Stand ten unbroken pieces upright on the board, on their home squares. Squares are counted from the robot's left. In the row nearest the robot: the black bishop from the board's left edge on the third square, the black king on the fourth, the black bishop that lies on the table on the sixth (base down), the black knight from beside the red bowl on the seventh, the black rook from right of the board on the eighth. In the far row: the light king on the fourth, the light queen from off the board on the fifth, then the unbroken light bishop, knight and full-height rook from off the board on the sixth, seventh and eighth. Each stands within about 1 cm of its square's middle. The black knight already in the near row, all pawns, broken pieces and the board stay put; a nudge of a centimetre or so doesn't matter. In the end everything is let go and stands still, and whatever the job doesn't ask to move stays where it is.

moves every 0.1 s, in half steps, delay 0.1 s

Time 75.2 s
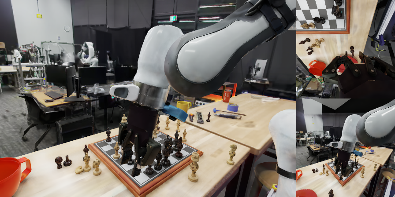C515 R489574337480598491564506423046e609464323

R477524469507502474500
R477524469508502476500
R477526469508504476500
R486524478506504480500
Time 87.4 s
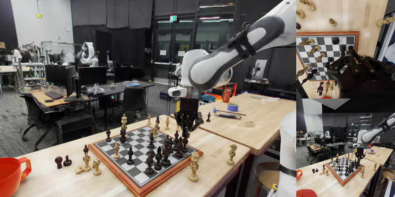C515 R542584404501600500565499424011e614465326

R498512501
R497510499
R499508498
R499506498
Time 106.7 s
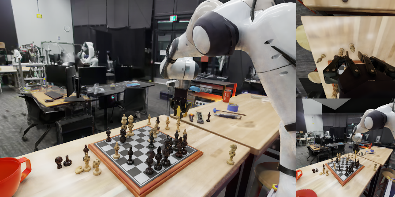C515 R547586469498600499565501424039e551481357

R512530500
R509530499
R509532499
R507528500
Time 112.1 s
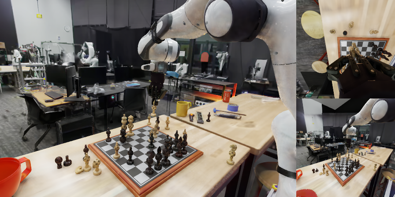C515 R507564455495600498567502426015e553475346

R415518484504504488490
R419532486504504488490
R420546488504504488490
R435566492505504489490
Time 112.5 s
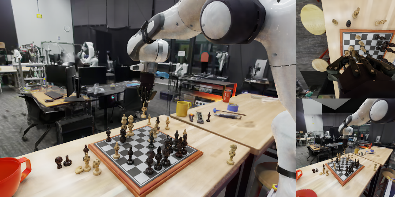C515 R495566450496600498567501426015e549477346

R450578500503504491490
R465572509506506491490
R478568517508506495490
R484560520509506496490e473526510
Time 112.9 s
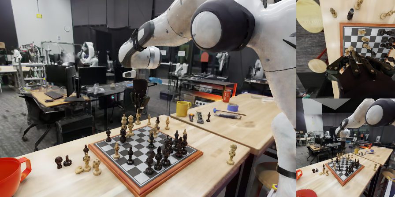C515 R490575447499600496567498426015e544481346

R488554518508504497490
R491548515506504498490
R495542515506504498490
R495538515506504498490
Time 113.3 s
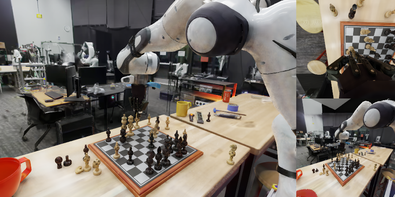C515 R489580448499600497567498426015e543482347

R494538513506504498490
R493540512506504498490
R492542513506504498490
R493538514506504498490
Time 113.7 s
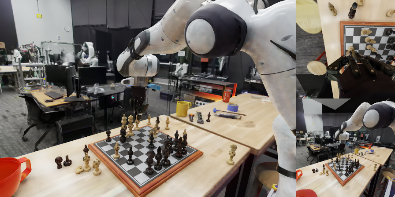C515 R489582448499600497567498425015e542483347

R494532513506502498490
R494526513506502498490
R494522513506502498490
R494520513506502498490
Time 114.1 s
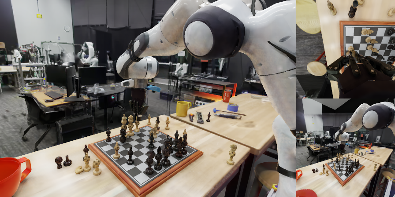C515 R489584448499600497566498425015e541484348

R494520513506502498490
R495518511
R497514507
R498508504
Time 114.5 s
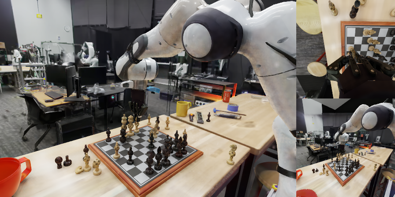C515 R488586449500600499566499425015e540485348

hold
R498496501
hold
hold
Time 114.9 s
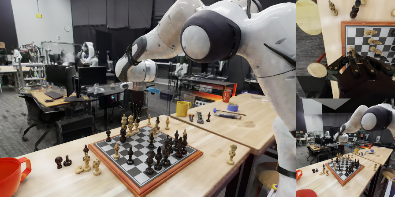C515 R488587450500600500566500425015e540485348

hold
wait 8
R502500499500500500514
R502500499500500500512
R502500499500500500512
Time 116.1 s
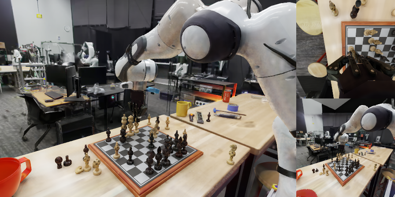C515 R488587450500600500566500425018e540485348

R502500499500500500505
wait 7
R502468499
R503436498
R513412491500502500500
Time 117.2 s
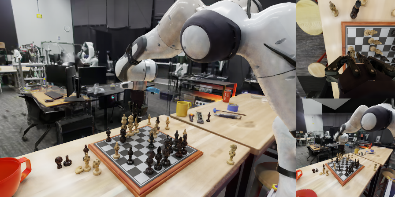C515 R488586450500600500565500424027e540485348

R524400482499504498500
R546414468498508497519
R564434455496512498519
R581466444496514498517
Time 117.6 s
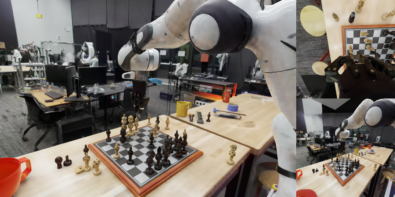C515 R491573450499600501563502422033e545480345

R590488436496516498509
R592504432496516498500
R587510433498516501500
R585512432499516503500e633442484
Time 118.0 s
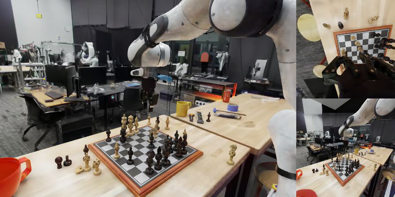C515 R505570444502600500554499416046e557472341

R583512433499516503500e648448491
R582512432499516506500
R578508432498514508500
R575506432499514510500
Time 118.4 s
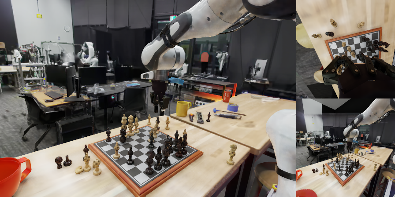C515 R519572438504600500545498411046e573466340

R573506433499514510500
R571506434501514509500
R573506436501514509500
R572506438501514509500
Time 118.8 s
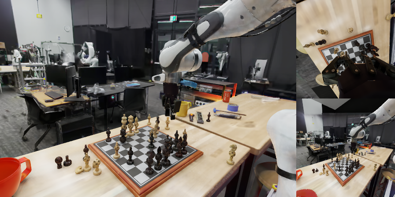C515 R530574431504600499537498407046e590464339

R573506440503514508500
R572506443503514508500
R572506443504514507500
R572506443503514505500
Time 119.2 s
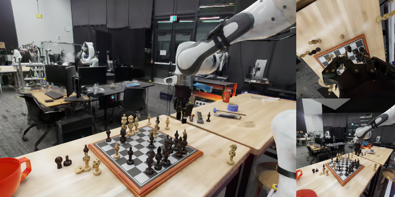C515 R542575425502600498528498404046e607465336

R574508442505514504500
R577508442504514502500
R579508441504514502500
R580506443503514501500
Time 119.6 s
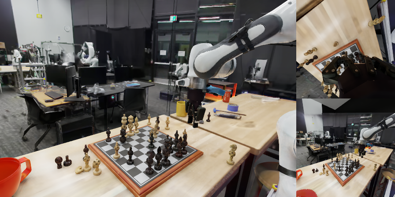C515 R556577417500600499518499402046e620468327

R581506442503514501500
R581506442503514501500
R581506442503514501500
R581506442503514498500
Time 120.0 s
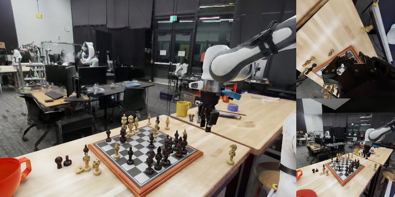C515 R567578412499600498509498400046e628471318

R581506442503514498500
R575506446503512498500
R566506452503510498500
R555504459503508498500
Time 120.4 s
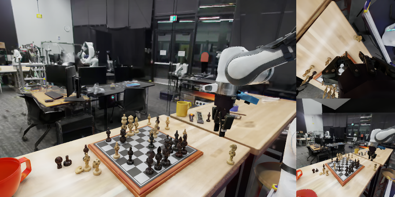C515 R580579404499600498499498400046e635476306

R536502471503504498500
R530502476503502498500
R527502480502502496500
R527504480503502493500
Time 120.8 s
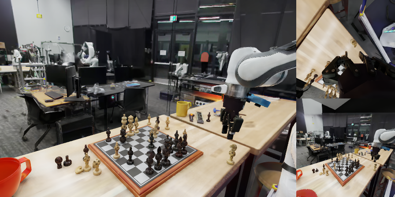C515 R585580401497600499495499400046e637480298

R528504481503502493500e516526470
R525504484503500493500e517526472
R522504483
R521504484501500497500
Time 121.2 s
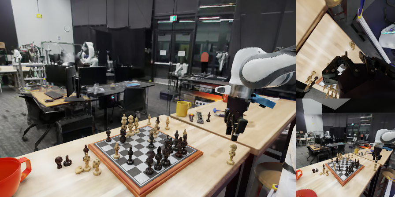C515 R588580399499600499493499400046e638482295

R522506483
R518506488
R513506491
R510506493
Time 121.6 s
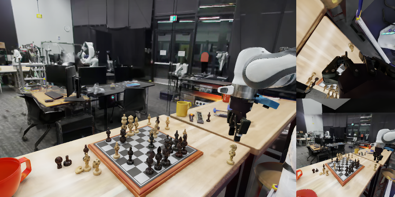C515 R590580398498600499491499400046e639484293

R507506493
R508506495
R504504495
R502502496
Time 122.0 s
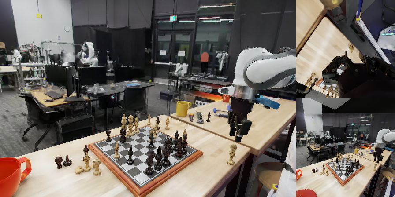C515 R591580397500600499492499400046e639484292

hold
hold
hold
hold
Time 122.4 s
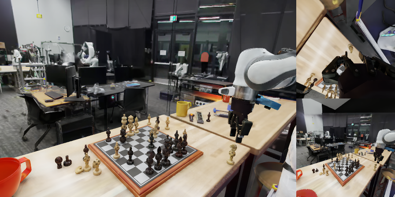C515 R591580397500600500493499400046e640485292

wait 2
R500514500
R500526500
R500536500
R497538502
R496538508
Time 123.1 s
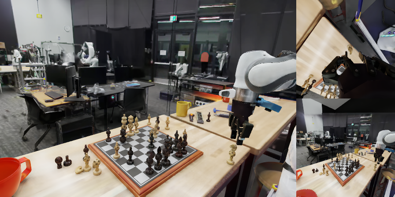C515 R591584396500600499493499400046e640485292

R495534511
R495530511e494482523
R496528512e495484525
R495528511
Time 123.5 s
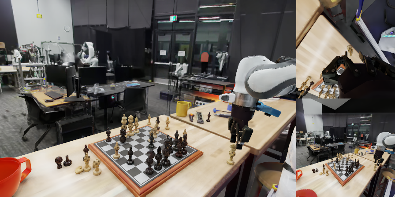C515 R592587395500600499494499400046e640485293

R493526512
R491522511
R491516511
R492512513
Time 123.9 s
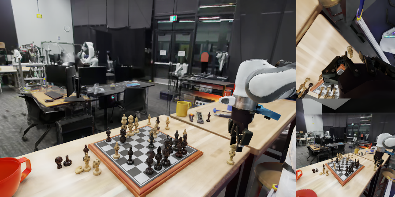C515 R592590395499600499494498400046e640484294

R492508513
R493508512
R494506509
R497506507
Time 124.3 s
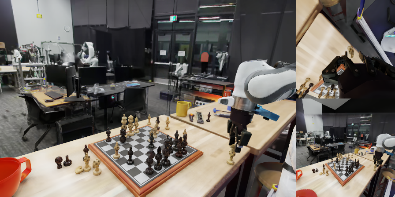C515 R591591396499600499494499400046e640483295

R501502504
hold
R502498503
R502496503
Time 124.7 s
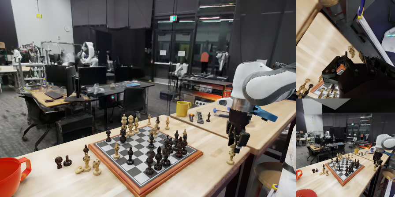C515 R590592397500600499493499400046e639482297

R502496503
hold
hold
hold
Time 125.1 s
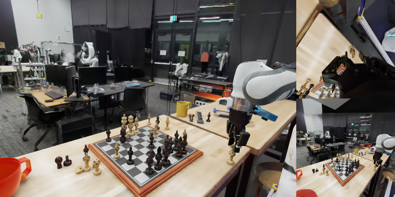C515 R591591397500600500493500400046e639482297

hold
hold
R499500498500500500460
R499500498500500500460
R499500498500500500460
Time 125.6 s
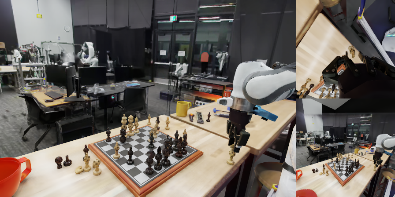C515 R591591397500600500493500400035e639482297

R499500498500500500465
R499500498500500500474
R499500498500500500483
R499500498500500500490
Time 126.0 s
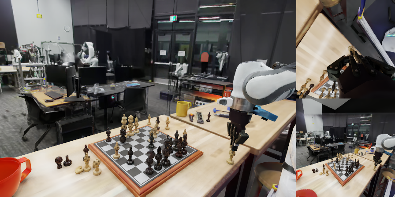C515 R591591397500600500493500400011e639482297

R499500498500500500490
R499500498500500500490
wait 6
R499456498
R499412498
R499384498
R496372501
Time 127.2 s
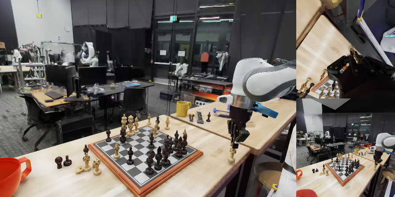C515 R591586397502600500493500400011e640484295

R486382504501498504490
R474394508499496506490
R451418520496488505490
R434436531495484503490
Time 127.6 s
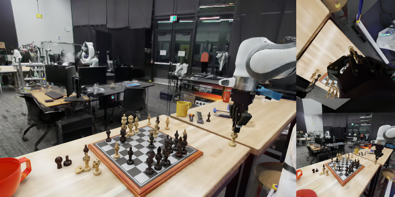C515 R590570399501600502493502400011e643488292

R421458540494480502490
R418474547492478498490
R417486552492478496490
R414492559493478497490
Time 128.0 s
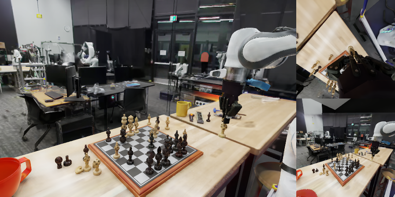C515 R579564403499600503502503400011e644485301

R413498564493480497490
R414500569494480499490
R415500570494478499490
R415500570494478499490
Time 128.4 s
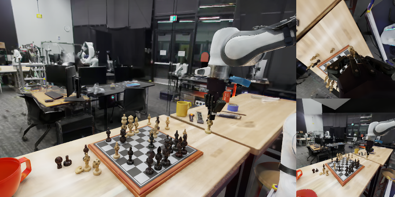C515 R567563410499600502512502401011e638478314

R415500570494478499490
R413500572496478498490
R413500572497478499490
R411500573499478498490
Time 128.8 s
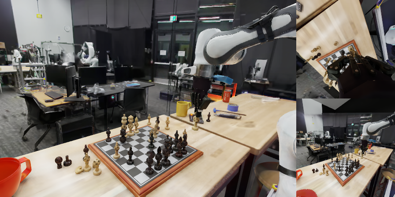C515 R553563418499600501524501403011e628471327

R411500573499480498490
R411500573499480498490
R411500573499478498490
R412500574501478497490
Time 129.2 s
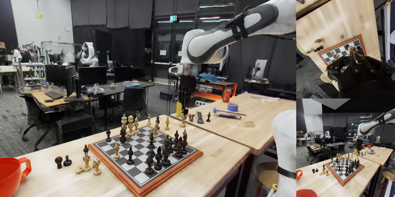C515 R540564425498600500533500406011e615467335

R412500577501478497490
R412500577502478496490
R413500579502478496490
R414498580504480495490
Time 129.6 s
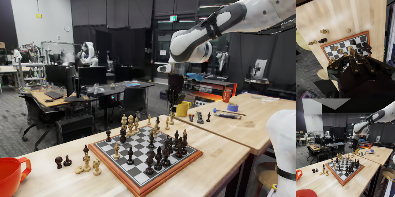C515 R530564431497600498541499409011e600465340

R419500580506480494490
R422500578507480493490
R429502573506480491490
R434506567503482491490
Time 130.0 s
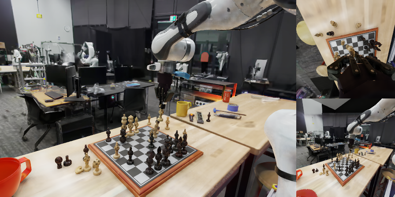C515 R517563439496600499549501413011e578465340

R444508561502484492490
R446510557500484493490e392546525
R450512552498484497490
R450512547496486498490
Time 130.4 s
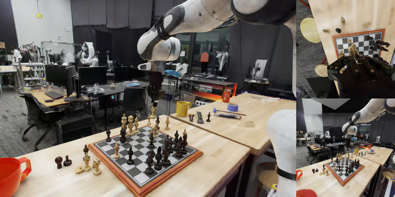C515 R509563446500600501556501417011e562469341

R455514544496488501490
R455518541497488499490
R458524537497488499490
R459528536496488501490
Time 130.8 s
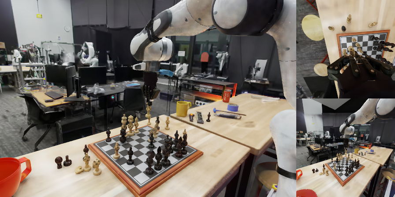C515 R503563450500600502560501420011e555473343

R464534533496490501490
R467538534496492501490
R472542530496492501490
R474546526494492502490
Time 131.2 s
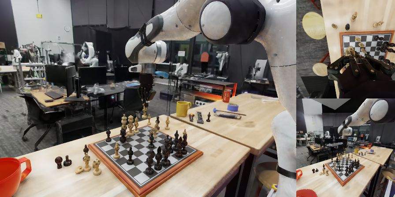C515 R498566453501600502563501422011e549477346

R479548523495494503490
R484550520495496503490
R489552519497496502490
R489552519
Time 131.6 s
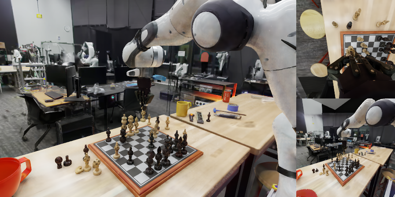C515 R497572453502600500564499424011e546480347

R487552520499498506490
R487554520499498506490
R492544520500498507490
R493544519500498507490
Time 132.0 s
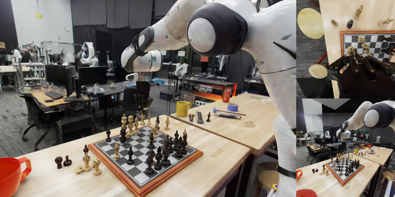C515 R496577454503600500565498424011e544482348

R495542518500498507490
R494542516498498508490
R495536515497498507490
R495536515497498507490
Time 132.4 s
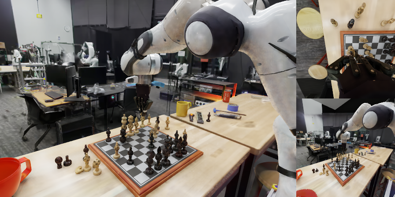C515 R496580454503600500565498424011e543483349

R494536516500498507490
R493538514500498507490
R493538514500498507490
R494534513497498507490
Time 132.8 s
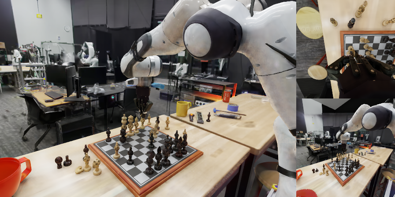C515 R496582454503600500565498424011e542484349

R495528515497500507490
R495524515498500508490
R495520515500500507490
R494520513500498507490
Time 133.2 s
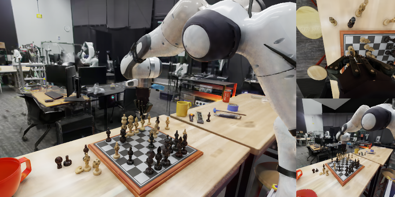C515 R496584454503600500565498424011e542484349

R494520513500498507490
R496518512
R499514510
R499506506
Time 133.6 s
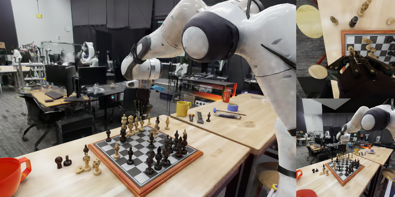C515 R495586456500600500565500424011e541485350

hold
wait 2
R497502499
hold
R497502499499500498514
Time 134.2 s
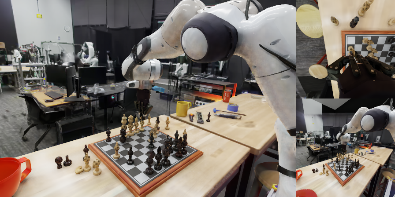C515 R495586456500600500566500425011e541485351

R499502498499500498512
R500502500499500498512
hold
R502498503
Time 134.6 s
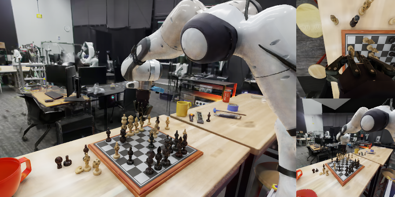C515 R495587456500600500566500425023e541486351

R502496503
R501496502
R502496499
hold
